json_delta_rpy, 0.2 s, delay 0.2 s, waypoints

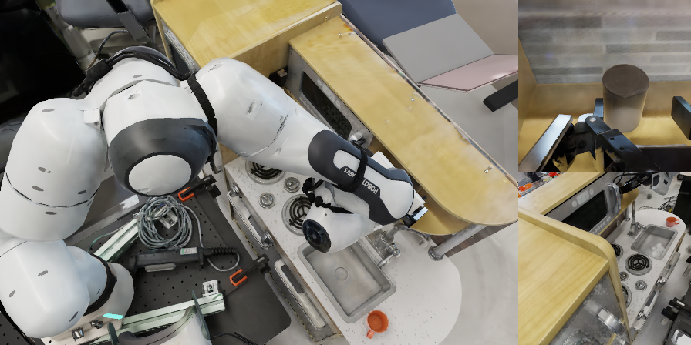R 735 -177 293, 90 2 -44, 3 -100 2, 66. Camera 231 -318 1149, 23 38 -90, 86 -51 0

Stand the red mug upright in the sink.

{"arm": {"position": {"x": -60.9, "y": -31.1, "z": -1.4}, "rotation": {"roll": -0.5, "pitch": 3.3, "yaw": 4.6}, "grip": 0.85}}
